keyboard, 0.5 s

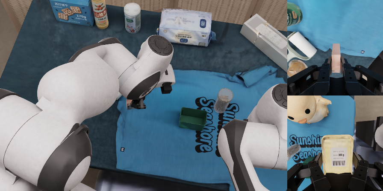R 301 995 326, 0 100 0, -18 0 -98, 61. L -33 1076 510, -23 97 -1, 18 3 -98, 17. Camera 1237, 0 90 44, 100 0 0

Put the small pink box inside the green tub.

R> x40 L> d155 f10 s26 k1 e15 l3
